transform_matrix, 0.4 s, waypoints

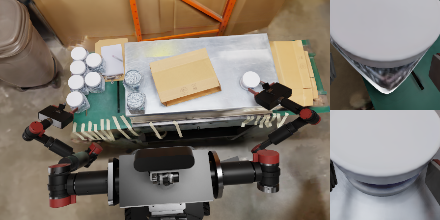R 427 -507 212, 71 38 -59, 48 -88 1, 67. L 418 510 103, 66 -32 -68, -44 -90 0, 70. Camera -6 -3 1303, 29 -2 -96, -7 -100 0
right matrix: 0.513 0.476 0.715 0.427 0.284 -0.880 0.381 -0.507 0.810 0.007 -0.586 0.212; gripper: 0.067
left matrix: 0.608 -0.438 0.662 0.418 -0.295 -0.899 -0.324 0.510 0.737 0.002 -0.675 0.103; gripper: 0.070

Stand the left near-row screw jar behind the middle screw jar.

right matrix: 0.515 0.473 0.715 0.427 0.280 -0.881 0.381 -0.507 0.810 0.004 -0.586 0.193; gripper: 0.050
left matrix: 0.604 -0.440 0.664 0.430 -0.299 -0.898 -0.323 0.505 0.739 -0.003 -0.674 0.103
